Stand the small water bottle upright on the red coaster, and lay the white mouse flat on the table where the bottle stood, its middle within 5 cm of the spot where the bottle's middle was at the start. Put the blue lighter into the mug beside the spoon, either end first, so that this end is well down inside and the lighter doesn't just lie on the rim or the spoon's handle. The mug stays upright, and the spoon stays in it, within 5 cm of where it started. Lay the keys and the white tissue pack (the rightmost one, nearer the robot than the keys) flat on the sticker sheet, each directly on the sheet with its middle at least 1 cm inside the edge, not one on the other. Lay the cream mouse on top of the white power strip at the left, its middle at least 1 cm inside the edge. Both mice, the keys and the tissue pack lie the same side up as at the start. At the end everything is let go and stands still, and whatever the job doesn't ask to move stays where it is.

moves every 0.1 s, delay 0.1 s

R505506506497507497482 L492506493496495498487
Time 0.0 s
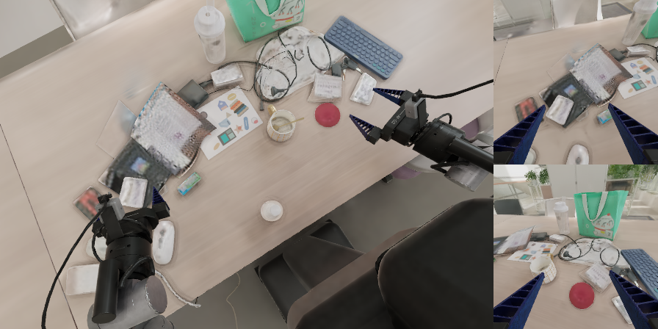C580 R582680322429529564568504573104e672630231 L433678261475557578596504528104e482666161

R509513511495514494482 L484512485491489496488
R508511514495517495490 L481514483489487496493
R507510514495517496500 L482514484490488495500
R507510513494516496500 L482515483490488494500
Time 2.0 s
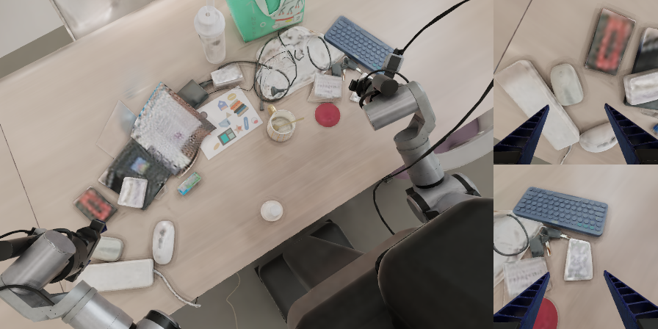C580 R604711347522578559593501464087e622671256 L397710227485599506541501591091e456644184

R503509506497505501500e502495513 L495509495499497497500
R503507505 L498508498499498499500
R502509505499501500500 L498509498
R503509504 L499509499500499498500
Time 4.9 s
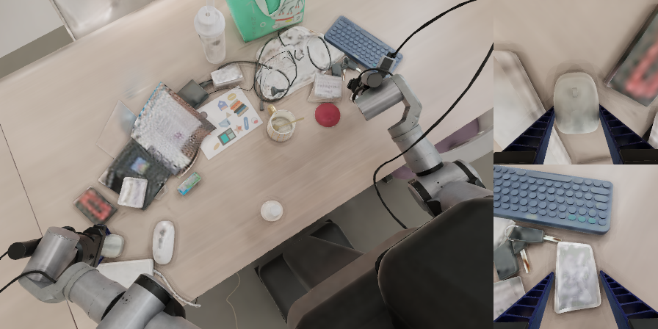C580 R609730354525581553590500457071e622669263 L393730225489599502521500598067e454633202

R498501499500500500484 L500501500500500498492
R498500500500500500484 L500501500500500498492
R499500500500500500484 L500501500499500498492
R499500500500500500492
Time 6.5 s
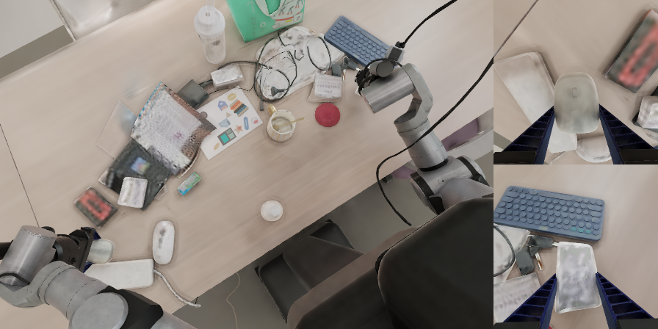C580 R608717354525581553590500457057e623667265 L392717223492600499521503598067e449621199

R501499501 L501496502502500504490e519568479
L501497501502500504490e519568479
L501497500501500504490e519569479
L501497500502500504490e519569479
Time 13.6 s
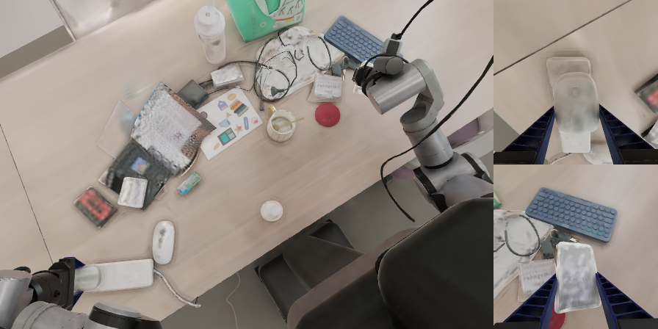C580 R599703351515581557596500474057e625666267 L385715202492600499495501600067e448621194

R472485492500485500490 L493515491500498502490
R468490490500483500490 L497516495
R467494489500483500490 L499511498500500502490
R480497493500490500490 L499506501
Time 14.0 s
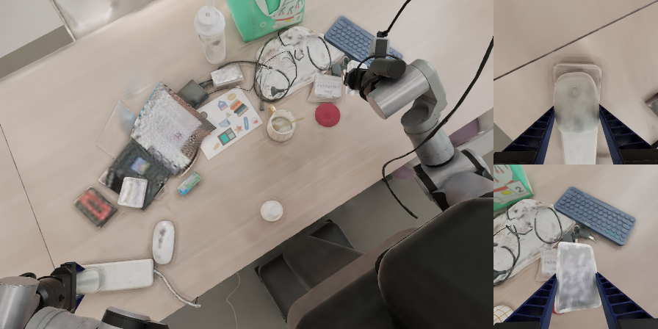C580 R587698348503581558600500495057e625665268 L383720199489599499492501600067e449628190

R493499498500497500490e504497503
Re505497503
hold
R500502499
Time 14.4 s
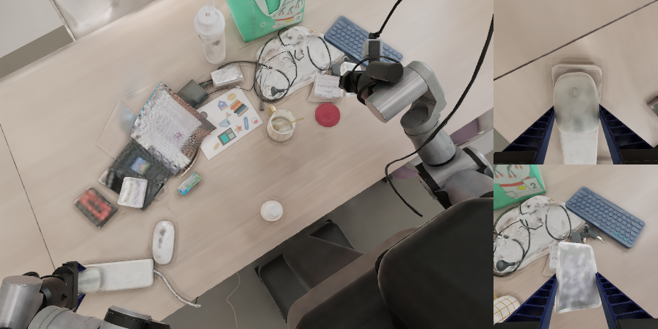C580 R584697347500581559600500501057e626664269 L383721199488599499493500600067e449629190

hold
hold
R486501495500493500490 L500500500500499500517
R473501491500485500490 L500500500500500500517
R467500489500482500490 L500500500500500500512
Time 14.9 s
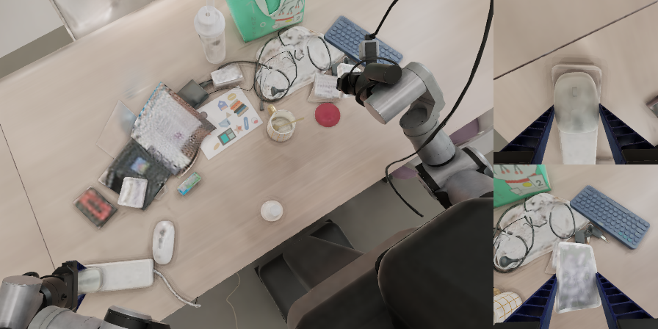C580 R580697346495581558600500508057e626664269 L383721200488599499492500600076e449629190

R468499489500483500490
R466498489500482500490e504494509
R466498490501482500490e505492511
R467498490501482500490 L499485500
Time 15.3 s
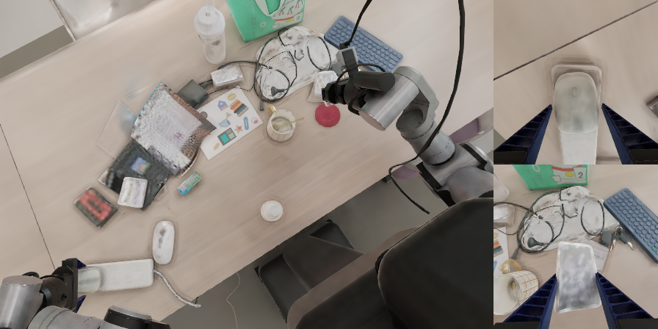C580 R566698341480581555594500533057e626663271 L383721200488599499492500600082e449627190

R466499489500482500490 L498470499
R471499492500484500490 L496462500501500500500
R475500492500486500490 L501464501e508532479
R480500494500489500490 L504470501500500499500e511552475
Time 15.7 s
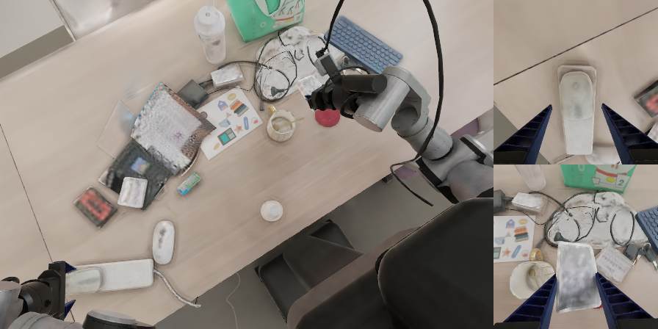C580 R553697337467581548583500556057e625661275 L381710198489599498492501600082e447618191

R475500492500487500490 L504480509503500499500e513565477
R470500491500484500490e495492513 L503486510504500500500e514569483
R467499489500483500490e493491514 L503492509504500500500e515571489
R468499491501483500490 L503496510504500501500e516570496
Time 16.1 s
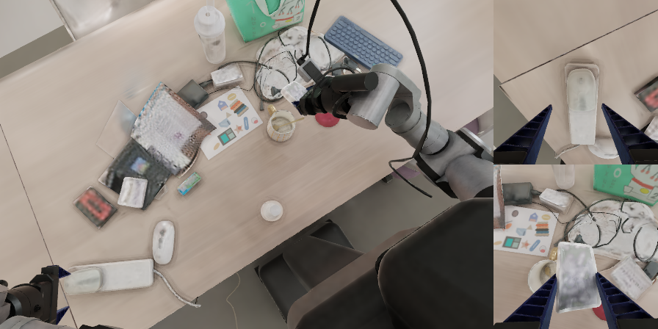C580 R541697333457581540569501572057e622659278 L381705197491599496492504600082e446614186

R467500490500482500490 L503498510504499501500e516567501
R467500489500482500490 L503498510504499501500e516562506
R467500489500483500490 L502498502e515560507
R467502488500483500490 L503499509504500501500e515556509
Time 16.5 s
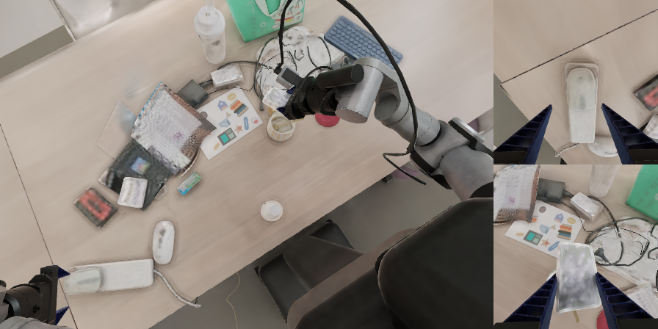C580 R528697329449581528548500588057e617657283 L382704198491600497492502600082e446617183

R467505489500483500490 L502499502e515555509
R467508489499483500490 Le515555509
R470513490499485500490 L502500503e515554509
R472517491500486500490 Le514553510
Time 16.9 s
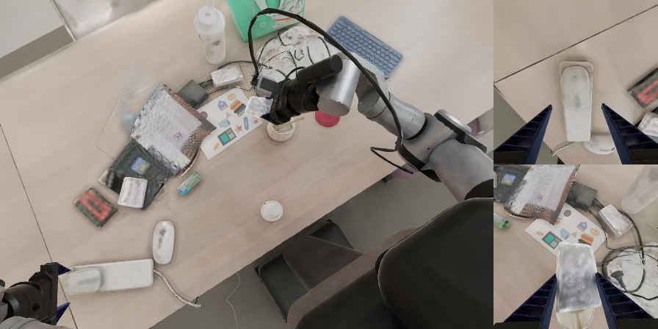C580 R514700324443581514524500597057e608654286 L382704200492600499492500600082e446618183

R475522490500487500490 Le514553509
R476523491499487500490 Le514553509
R479527492499489500490 Le514552509
R480528494500490500490 Le514552509
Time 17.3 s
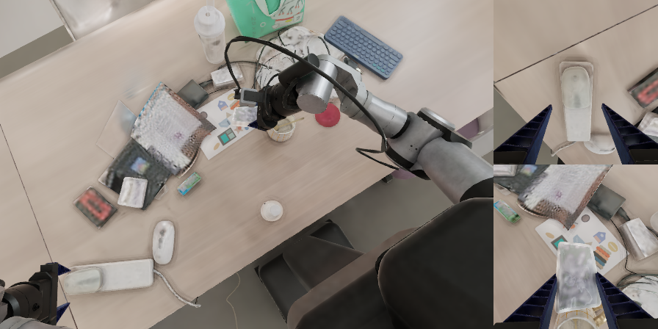C580 R504708321441581503504500600057e600653287 L382704200492600499492500600082e446618183

R485531493499492499490 Le514552509
R487531495499494499490 Le514552509
R493531497500497499490 Le514552509
R497529498 Le514552509
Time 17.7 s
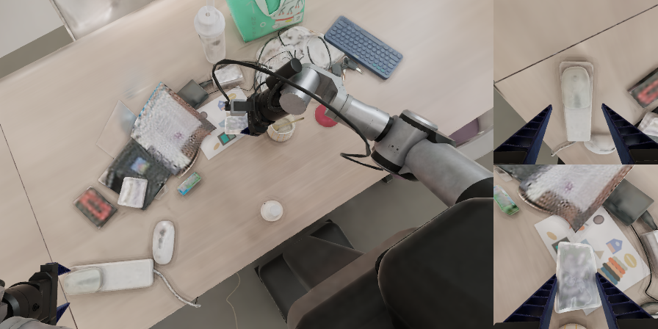C580 R498721319441581496493500600057e591653285 L382704200492600499492500600082e446618182

R500523499 Le514551509
R500517499 Le514551509
R500508499499499500522 Le514551509
R499502499499499500522 Le514551509
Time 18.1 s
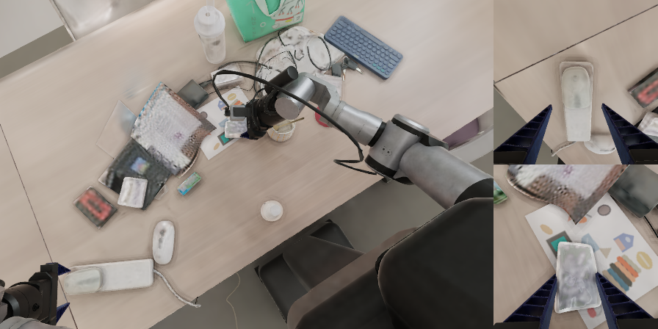C580 R498729319442581496493500600060e588653283 L382704200492600499492500600082e446618182

R500500500500500500514 Le514551509
Le514551509
Le514551509
Le514551509
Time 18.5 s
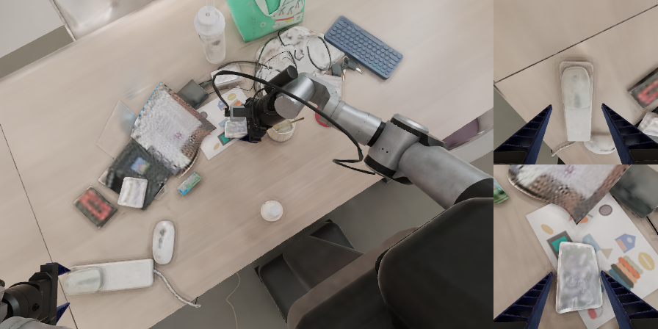C580 R497729318442581495492500600077e587653283 L382704200492600499492500600082e446618182

Le514551509
R500486500 Le514551509
R500475500 Le514551509
R499477501e510494510 Le514551508
R499482500e508494509 Le514551508
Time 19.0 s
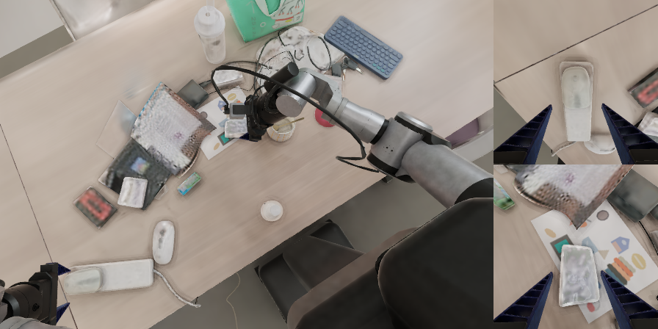C580 R497723318442581495493501600077e589652285 L382704200492600499492500600082e446618182

R500483501 Le514551508
R498483500 Le514551508
R499486501 Le514551508
R499489501 Le514551508
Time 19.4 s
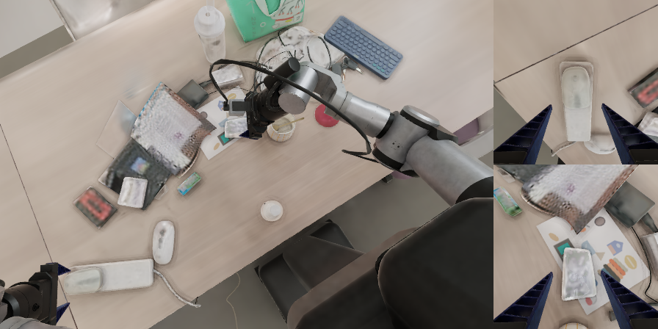C580 R497717318442581495492501600077e592651287 L382704200492600499492500600082e446618182

R500491501 Le514551508
R500492500 Le514551508
R500492501 Le514551507
R500492501 Le514551507
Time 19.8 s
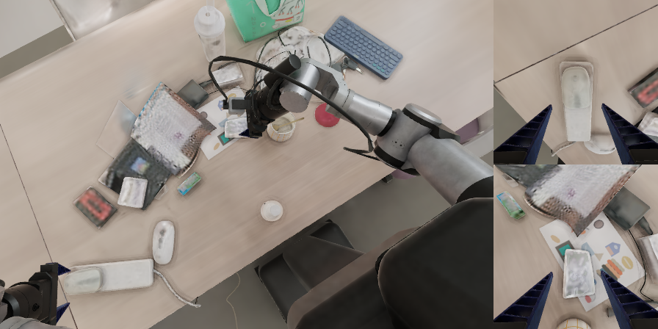C580 R497714318442581495492501600077e592650288 L382704200492600499492500600082e446618182

R499492501 Le514551507
R499494501 Le514551507
R500497501 Le514551507
Le514551507
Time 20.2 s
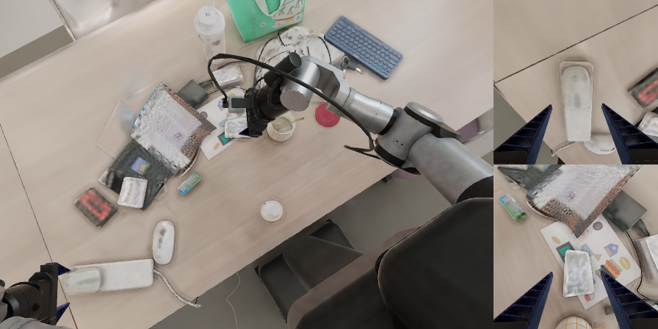C580 R497712318442581495492500600077e593649289 L382704200492600499492500600082e446618183

Le514551507
Le514551507
L497501500500500500500
L495501501
L494501501
L495500499500499502500
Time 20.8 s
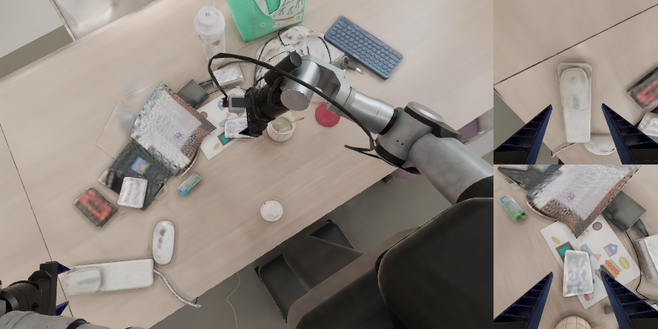C580 R497712318442581495492500600077e593649289 L381704200491600499493500600082e447619188

L497501499
hold
hold
hold
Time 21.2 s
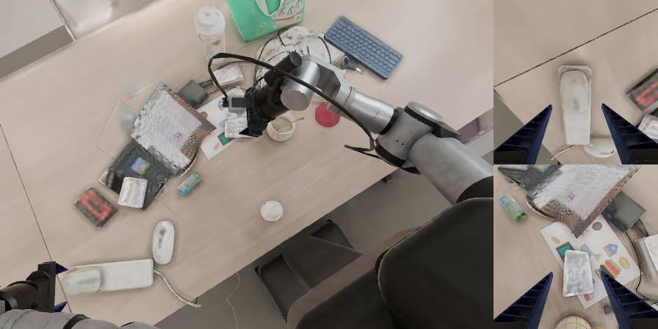C580 R497712319442581495492500600077e593649289 L380704200490599500493500600082e447620190

L501502497500499500500e500501501
L505504492499496498500e501503502
L510507485498491496500e502505503
L513508480497488495500e502508504
L513506477497487496500e504511508
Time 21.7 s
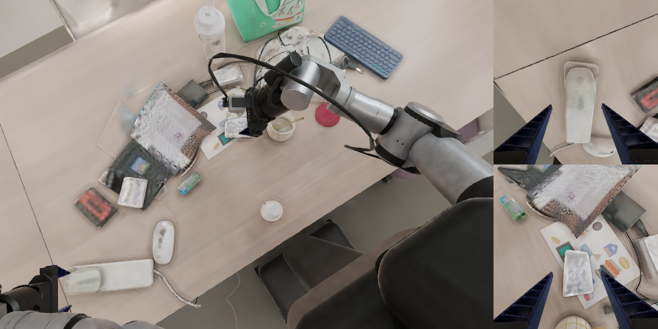C580 R497712319442581495492500600077e593649289 L383706196494600497484502599082e447621190

L510503479497486497500e506515513
L506498481496486500500e507517513
L502493483495489501500e508519512
L498489494497491503500e507516508
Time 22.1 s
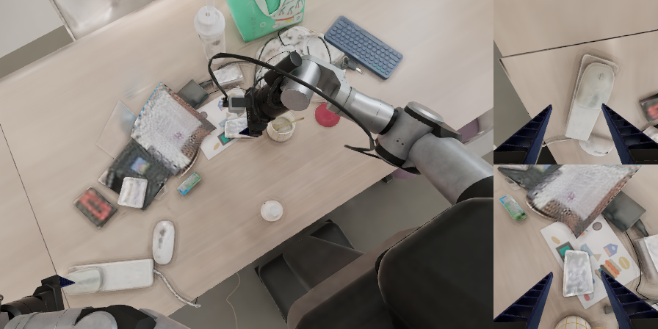C580 R497712319442581495492500600077e593649289 L387707191498600495466504594082e449626194

L497488502498494504500e507516508
L498488513500497504500e508516509
L498487515500499504500e507513506
L499490517501501503500e506512505
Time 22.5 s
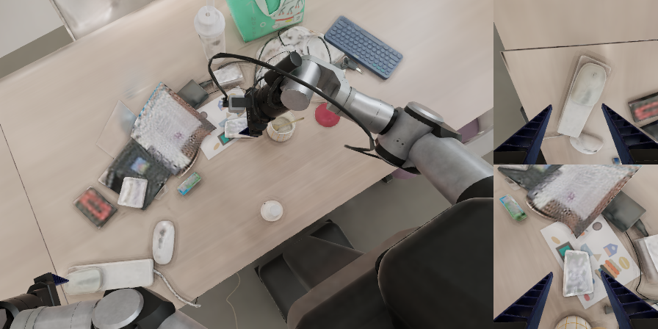C580 R497712319442581495492500600077e593649289 L386702195494600495459502591082e452632197

L500493514501502503500e505509504
L501496508e504507502
L501498503e501502500
hold
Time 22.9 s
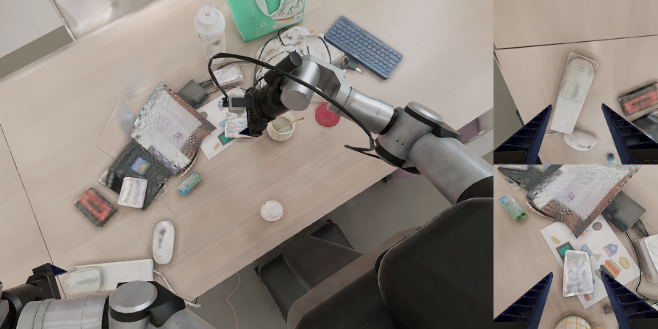C580 R497712319442581495492500600077e593649289 L386699200490599496460500592082e454636199

hold
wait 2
R505496492500499500505 L503502504499508501500
R509493484500497500505 L507503509499516503500
R511492480500495500500 L508504510499519504500
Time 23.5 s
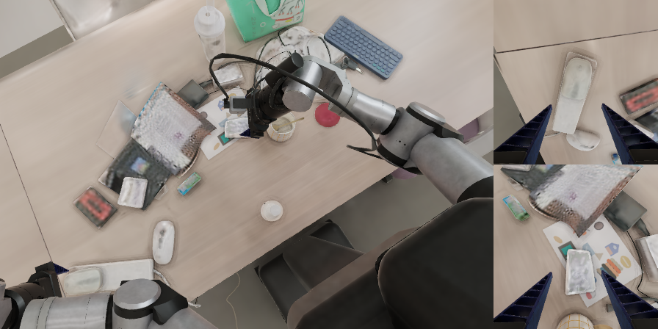C580 R499710316442581495492501600080e595650289 L387699201489599496468500595082e456638199

R512492479500495500500 L507502508499518505500
R512492480500496500500 L507502509499518505500
R512493479500496500500 L507502509499518504500e516515512
R512492479500495500500 L507502509500518504500e516513512
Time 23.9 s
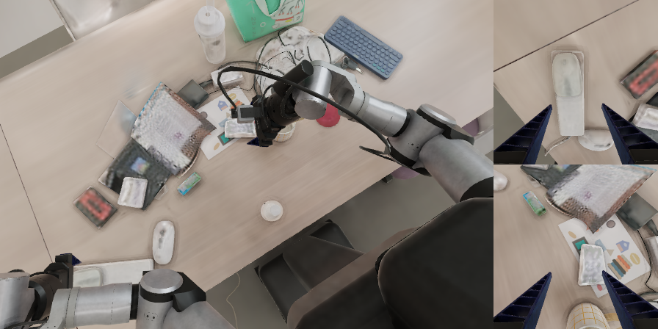C580 R504707309442581491486501599081e602652288 L391701205483598499496501600082e462647202

R512492479500495500500 L507502513502518505500
R512492479501496500500 L508502510501518505500
R512492479501496500500 L509503508500518504500
R512492479500495500500 L508502509501519504500
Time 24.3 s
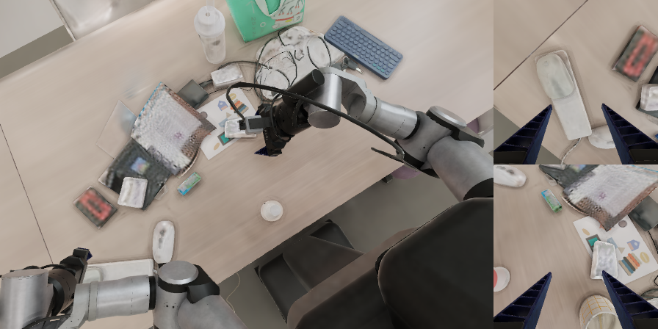C580 R509703300443581488480501598081e608653288 L394702210477597506524500597082e469653205

R512492479500495500500 L508503509501519504500e513509506
R512492480500496500500 L507503509501518504500e512508506
R512492479500496500500 L508502512503518504500
R512491480500495500500 L509502509502518503500
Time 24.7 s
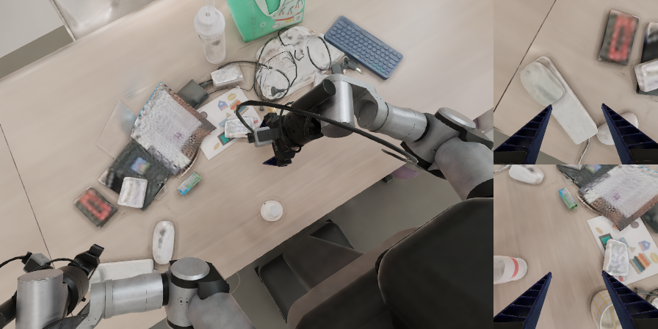C580 R514700292444581484474501597081e613654287 L398703215475596515551500586082e474657205

R512491480500495500500 L511503508501518502500
R512491481501496500500 L514503509501519502500
R512492479501496500500 L517505509500519501500
R512492479500496500500 L520505509499519500500
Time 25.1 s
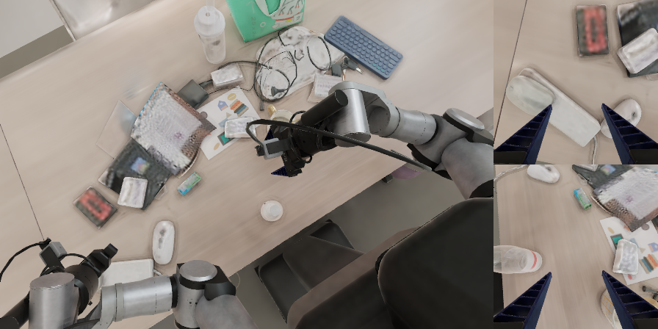C580 R519697283445581481468500595081e617653286 L403705219477594524573500569082e477660205

R512492479500496500500 L522504509499519499500
R512491480500495500500 L524506509497517500500
R507495488500497500500 L515502513501508500500
R502498497 L504501503
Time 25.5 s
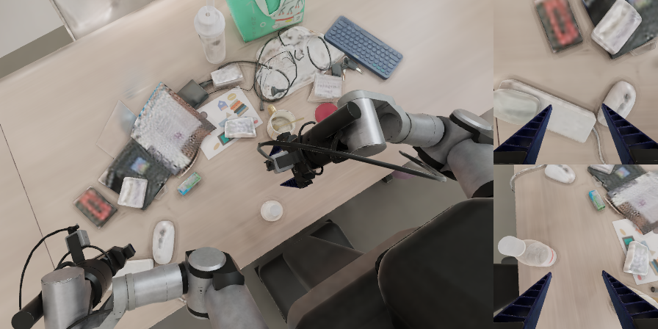C580 R523693275446581478463501593081e620653286 L412707222484595526588502548082e482660211

L498499499
hold
hold
hold
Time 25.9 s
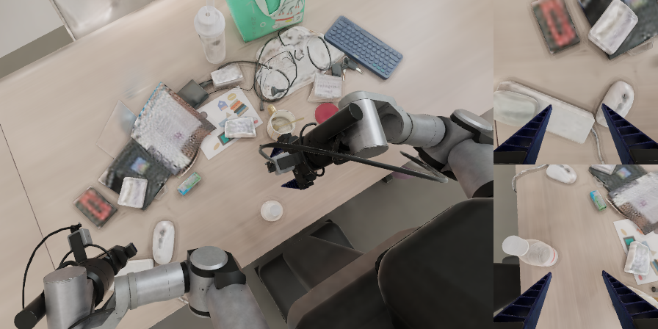C580 R524693275447582478462501593081e620653286 L413707223484595526588502548082e483660211

hold
L497498500500500501500e499500499
L489492499500501504500e496502493
L480485500500502508500e493504485
L475479500499503511500e491507477
L476476504499506513500e490507470
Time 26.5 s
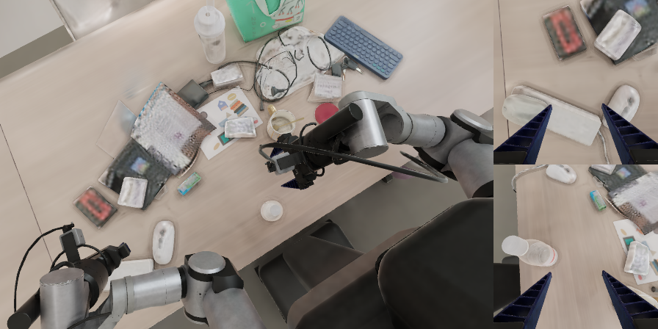C580 R524693275447582478463501593081e620653286 L407703224477593528588508546082e481661207

L482478508498509512500e490507465
L494485513497512510500e490506461
L507494517496515507500e491505458
L523508517495517502500e493502456
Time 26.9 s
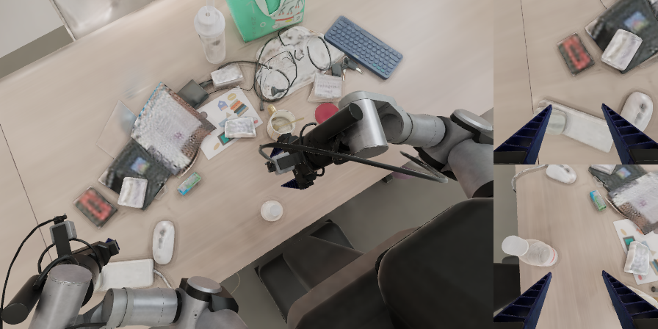C580 R524693275447582478463501593081e620653286 L402694229467589531592522533082e476663192

L537521514494517497500e494500457
L550531506492517492500e496498459
L557537498491516489500e497495462
L558538490490513488500e498495466
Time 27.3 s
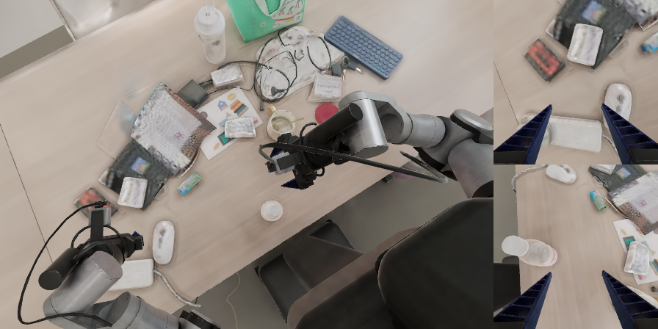C580 R524693275447582478463501593081e620653286 L419703234481593531598517509082e474663175

L554535484491510488500e500495472
L543527484493507490500e501496479
L526516488495504494500e500497487
L511506495498502498500e500499495
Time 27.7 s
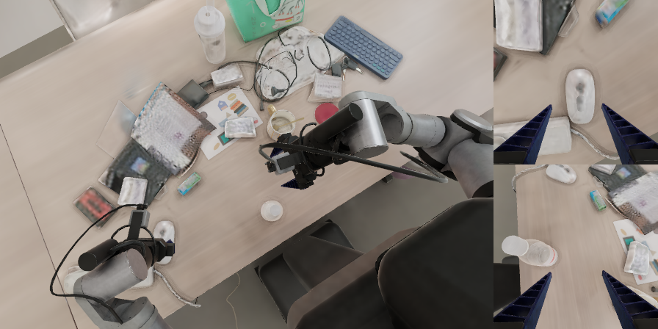C580 R524693275447582478463501593081e620653286 L438715229500598522600501496082e473661165

L502501499
hold
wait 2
R503491494500499500500
R507481488500497500500
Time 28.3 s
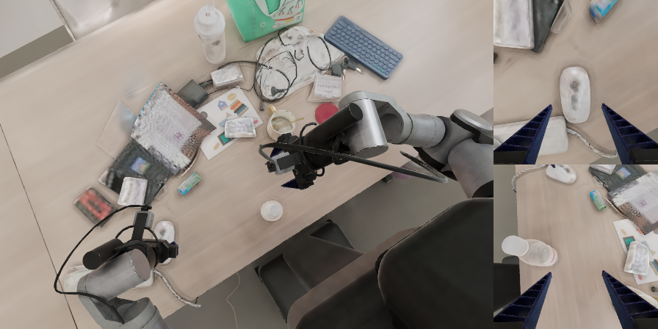C580 R524693275447582478463501593081e620653286 L440716228501598521600500495082e473661164

R510482482500495500500
R513488479501495500500
R514493477501495500500
R512497479500496500500
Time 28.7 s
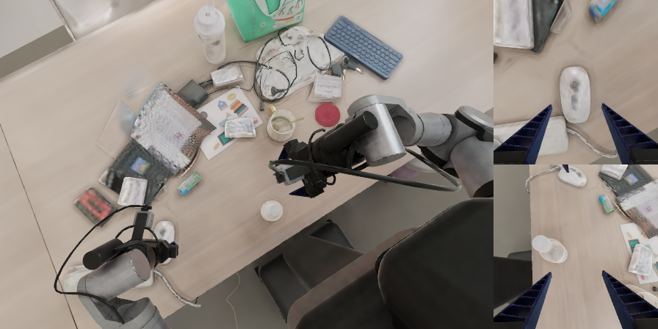C580 R528686268448582476457500590081e621652287 L440716228501598521600500494082e473661164

R510499482499497500500
R506500490e506495503
R505500491500498500500e505494504
R505500491
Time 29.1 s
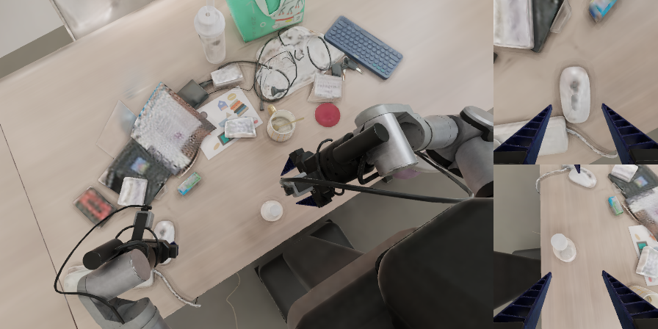C580 R532686262449582474454500589081e624651287 L440716228501598521600500494082e473661164

R505500490500498500500
R505501493
R504501493500498499500
R504501493
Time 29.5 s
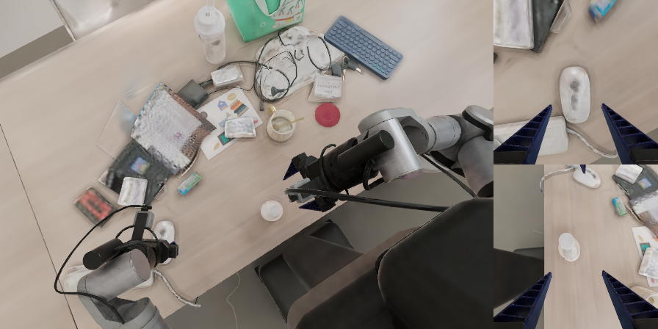C580 R533686259449582473452499588081e625651287 L440716228501598521600500494082e473661164

R503500493499498500500
R503500493
R503500496
R501500498e502496503
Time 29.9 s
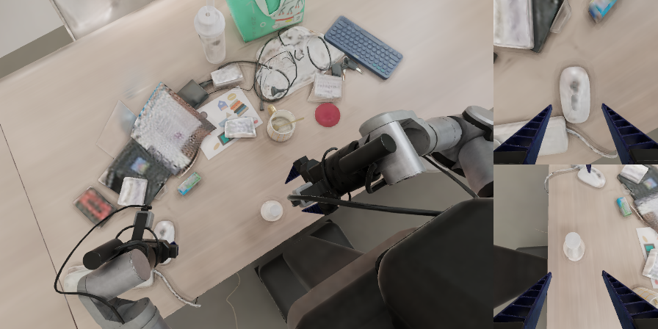C580 R535686257450582472451500587081e625651287 L440716228501598521600500494082e473661164

Re501496503
hold
hold
hold
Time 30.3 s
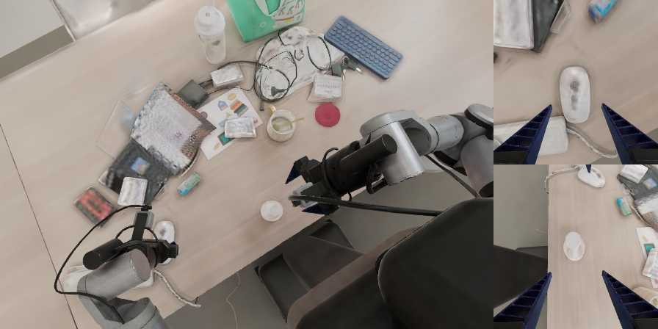C580 R535686257450582472451500587081e626650287 L440716228501598521600500494082e473661164

R494510494 L499507498500498500500
R488520490 L498514496500497500500
R486525488 L499519494499497499500e499496490
R486526489 L499519495e496494490
R486527489 L498518495
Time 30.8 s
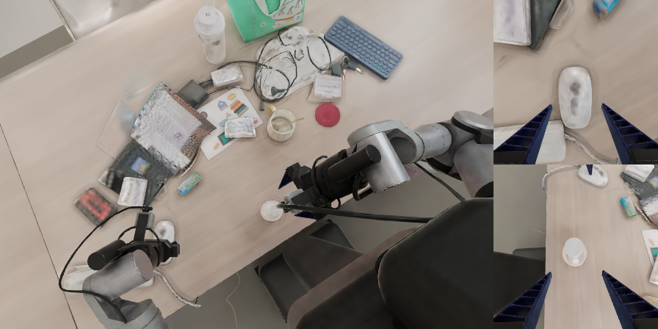C580 R530693254450582472451500587081e623654284 L439722228500598521600500497082e474661162

R486527489 L499516497499499500500
R487524490 L499514499
R488521491 L500512499
R491516494 L500509498e498497496
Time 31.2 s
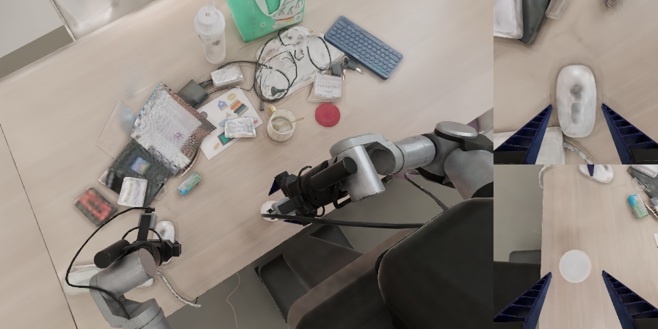C580 R524703250450582472451500587081e619659280 L439728227500598521600500498082e474661161

R494513495 L499508498e497496496
R497507497500500500494 L498505497500500500494
R499503498500500500494 L499502498500500500494
R499500500500500500488 L499500499499499500488
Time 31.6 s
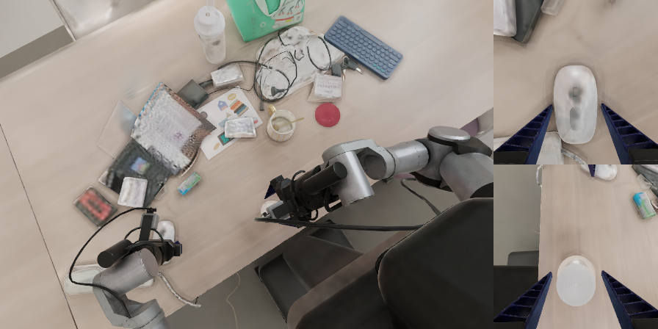C580 R522707249450582472451500587078e617660279 L439730227501598521600500498079e474660161

R500500499500500500488 L499499499499499500488
R500500499500500500488 L498499500500500501488
R499500500500500500488 L498500500500500501488
R500500499500500500488 L499500499500500500488
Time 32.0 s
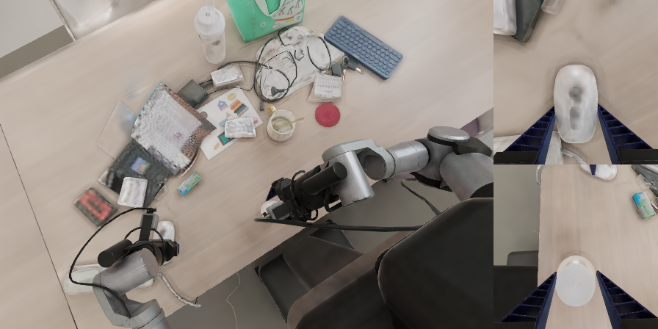C580 R522707249450582472451500587061e617661278 L439730227500598521600500498063e474660161

R500500500500500500488 L500500499500500500488
R500500500500500500488 L499500499500500500494
R500500500500500500494 L499500500500500500494
R500500500500500500494 L500500500500500500494
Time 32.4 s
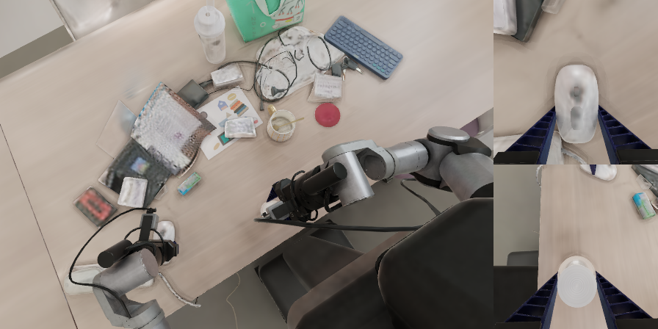C580 R522707249450582472451500587055e617660279 L439730227500598521600500498062e474660161

R500488500500500500494 L500490500500500500504
R500476500500500500504 L500479500
R497462501 L499469502
R497457501 L499465502
